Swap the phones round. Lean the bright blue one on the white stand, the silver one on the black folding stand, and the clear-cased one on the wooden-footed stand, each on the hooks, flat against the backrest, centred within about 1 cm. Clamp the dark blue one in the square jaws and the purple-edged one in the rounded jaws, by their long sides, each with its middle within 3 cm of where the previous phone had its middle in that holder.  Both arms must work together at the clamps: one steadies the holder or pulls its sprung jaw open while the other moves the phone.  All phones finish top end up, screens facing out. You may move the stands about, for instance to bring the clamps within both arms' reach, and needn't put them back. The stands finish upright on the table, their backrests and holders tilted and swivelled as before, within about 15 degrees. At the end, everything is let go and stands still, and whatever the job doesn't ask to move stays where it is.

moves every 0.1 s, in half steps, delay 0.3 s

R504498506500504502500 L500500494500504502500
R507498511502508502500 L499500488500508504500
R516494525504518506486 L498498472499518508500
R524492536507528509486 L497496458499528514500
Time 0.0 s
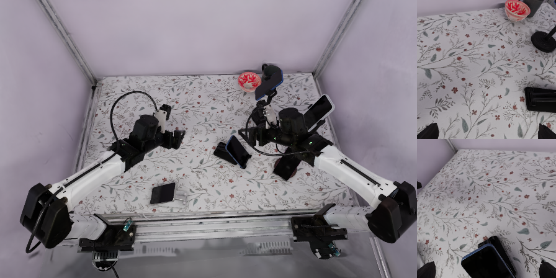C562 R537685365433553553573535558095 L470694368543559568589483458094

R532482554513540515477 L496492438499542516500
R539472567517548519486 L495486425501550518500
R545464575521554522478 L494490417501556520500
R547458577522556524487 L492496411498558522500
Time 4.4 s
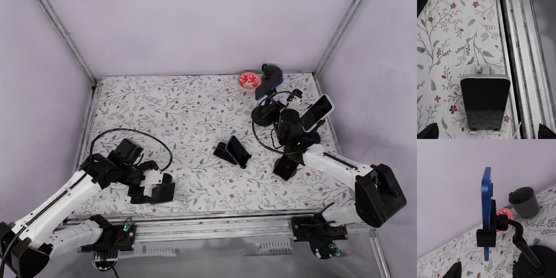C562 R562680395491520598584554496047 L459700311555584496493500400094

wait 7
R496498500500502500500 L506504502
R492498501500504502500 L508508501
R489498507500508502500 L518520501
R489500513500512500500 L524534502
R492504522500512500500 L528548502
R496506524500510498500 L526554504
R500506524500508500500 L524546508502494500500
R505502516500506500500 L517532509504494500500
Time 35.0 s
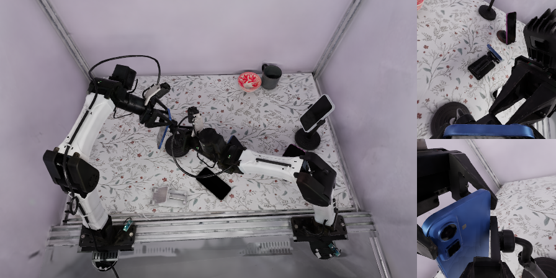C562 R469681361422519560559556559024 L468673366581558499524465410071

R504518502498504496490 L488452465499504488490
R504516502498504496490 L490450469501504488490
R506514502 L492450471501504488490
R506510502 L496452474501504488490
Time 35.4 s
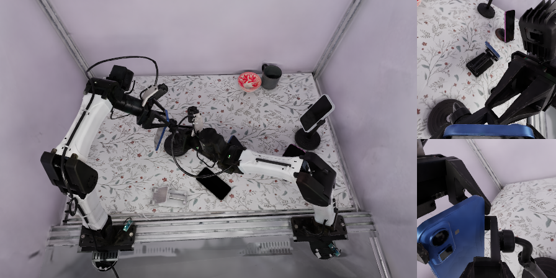C562 R469680361422518560558556559024 L466672365581559498524464410071

R504508500 L498454476503504488490
R504508498 L498452478503502486490
R502508498 L499452480503502486490
R502508498 L499454480503502486490
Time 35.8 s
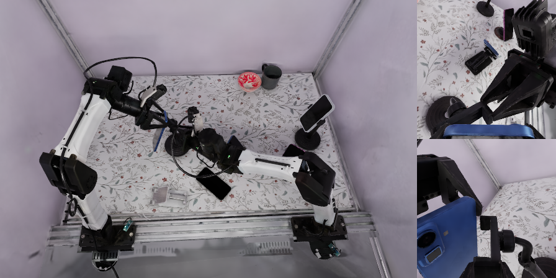C562 R469681362423518561559555559024 L465672363581559497524463410071

R502508498 L503464484501502488490
R502508498 L505478490501502492490
R502508498 L504492498
R502508498
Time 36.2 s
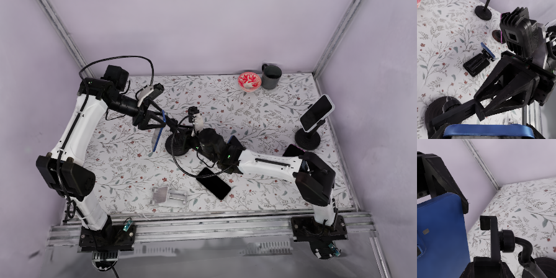C562 R470681362423518561560555558024 L464669362582557498524464410071

R502506498 L502504504
R502504498 L500506504
R502506498 L500506504
R502504498 L500506504
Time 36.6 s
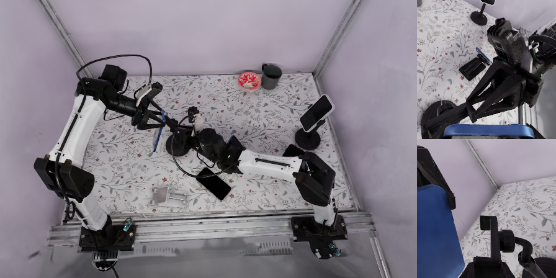C562 R470681362423519561560555558024 L465665360584554498521463410071

L500506504
L500506504
L500506504
L500506504
L500506504
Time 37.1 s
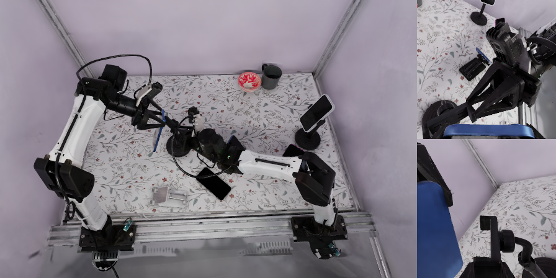C562 R470682362423520561560555558024 L465665360584554498521463409071

L500504504
L500504504
L500504504
L500504504
L500504502
R500486500500500502490 L494502494502500504490
R502474502502500504490 L489500483506500506490
R500446502503500508490 L483502455511500513490
R500420502507500515490 L477504426517502519490
R500420500507500515490 L479500428517502519490
R502396506509496517490 L487502423521506520490
R505374512511492519490 L495520423521508522490
R507358517512490523490 L500546420514510525490
R514350529516482523490 L508554420516512527490
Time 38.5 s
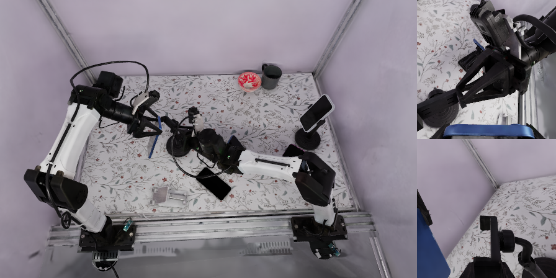C562 R470682362423520561560555558024 L462666354581558500523467408071

R522352536519476521490 L513552429520514525490
R523362538519470517490 L517558433520516524490
R529378542519464511490 L517564435520516524490
R529392538520458507490 L514568441522516524490
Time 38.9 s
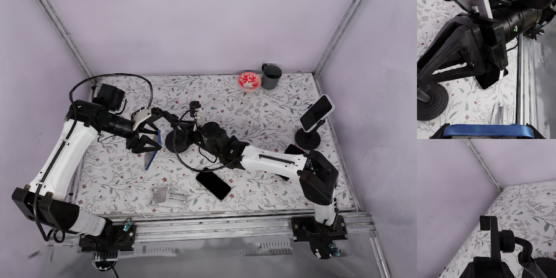C562 R471677364421518559558556559024 L463669342577564500521475405071

R530402534520454505490 L514570443522514524490
R532412530520450503490 L514570447523514522490
R532422526520448503490 L514572449523514520490
R530436524520446501490 L511574453521512520490
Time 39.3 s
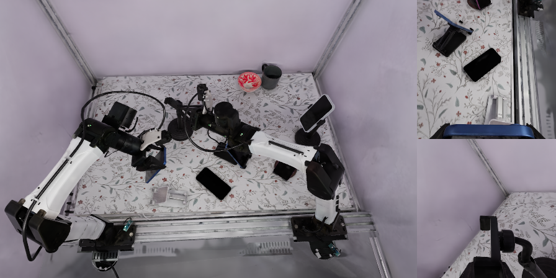C562 R477668376415514550549556567024 L467678328569572496510484402071

R536460527516442497490 L511572457521512520490
R542486531515440493490 L509570461519510517490
R536506525511446491490 L506558474517506515490
R547520519507444490490 L503546486515502511490
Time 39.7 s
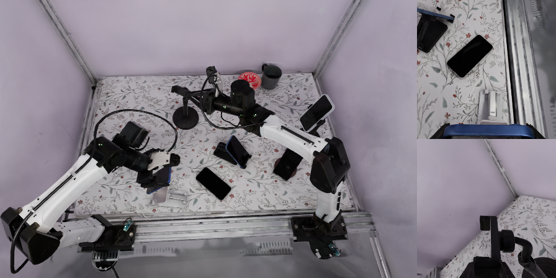C562 R485660384407511535535553577024 L469689317563578493499492400071

R551524514505442490490 L502534494515500509490
R548516505505444492490 L500526498514498507490
R558518500504444494490 L498520500510496507490
R569526495502444496490 L496514504508496505490
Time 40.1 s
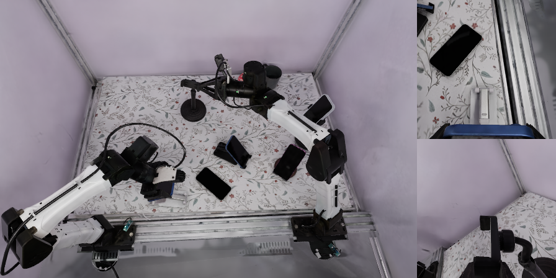C562 R493661393402514517522550584024 L471696311557581492492496400071

R559526484498450496490 L495510508508494505490
R562534476494452500490 L494510506506496504490
R564542468490454499490 L494512504506496504490
R557542460488456503490 L494512504506496504490
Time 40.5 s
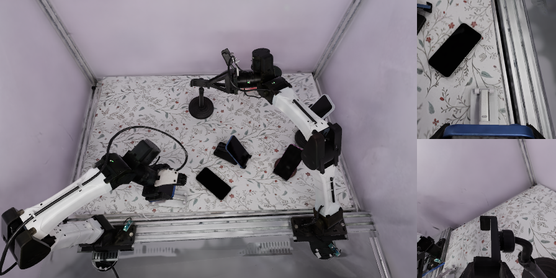C562 R502663398401517499507547588024 L472698310557582494491499400071

R551540458488460505490 L494510504506496504490
R539542455485468507490 L496504504
R525534454483474509490
R513526457483476511490
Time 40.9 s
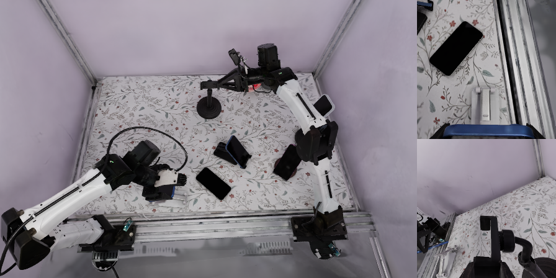C562 R509667400403520488499545589024 L471699310556583495492500400071

R507522460485478513490
R507504462487482513490
R506508466489484511490
R506502466487484511490
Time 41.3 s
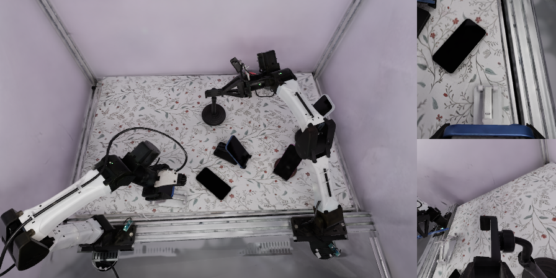C562 R514677399404523483496548588024 L471699311555583498493502400071

R506486466489486509490
R506492468487488507490
R506498470486488505490
R506504472486490505490
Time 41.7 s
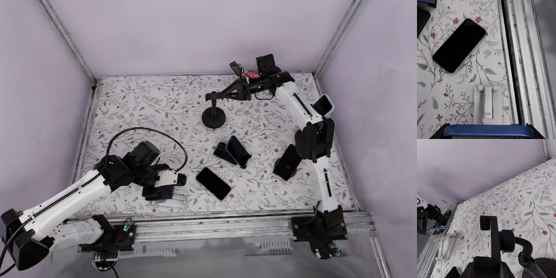C562 R514681399404522482495549587024 L471699311555583498494502400071

R506508472484490503490
R506512474484492503490
R506512474484492501490
R506512474482492501490
